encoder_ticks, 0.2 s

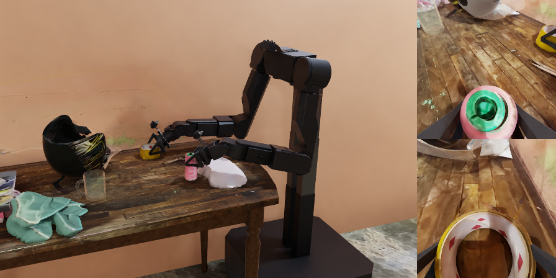R joints -21 2 0 -74 -2 -2 38, 588 -228 34, 84 -5 -54, -6 -100 1, 90. L joints 10 -5 -11 95 12 -16 -42, 489 81 81, 78 -43 -46, -48 -87 1, 47. Camera 983 1690 794, -32 -88 -34, -94 34 0
1807,2072,2047,1211,2030,2020,2475,90,2162,1987,1918,3131,2184,1861,1572,47

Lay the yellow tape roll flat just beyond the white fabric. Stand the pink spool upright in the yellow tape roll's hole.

1805,2063,2052,1157,2036,2011,2526,49,2175,1974,1937,3192,2222,1861,1513,3
